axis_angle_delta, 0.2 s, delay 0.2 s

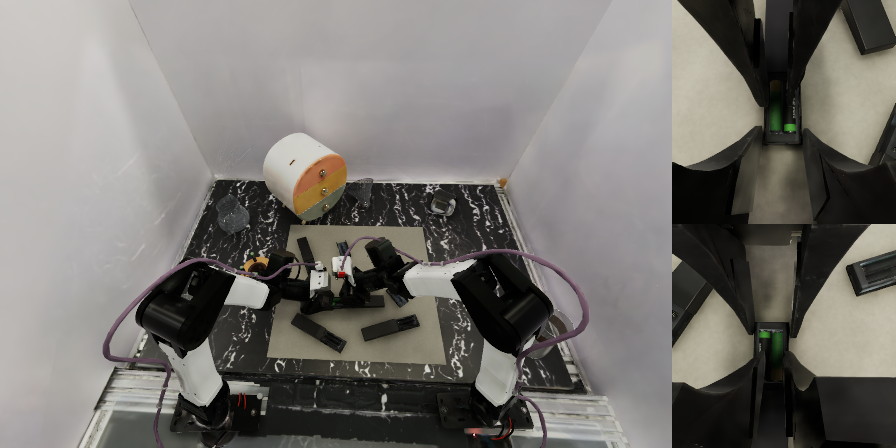R 277 13 37, -1 85 -52, 100 2 1, 16. L 270 45 22, 1 -91 -41, -100 -1 -1, 34. Camera -81 8 817, 62 2 -78, -1 -100 -3

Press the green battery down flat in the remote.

right position: 0.2 -0.2 1.5; rotation: 0.64 -0.75 -0.16 2.0; gripper: 1.6
left position: 0.0 0.0 0.0; rotation: 0.00 -0.02 -1.00 0.1; gripper: 1.8
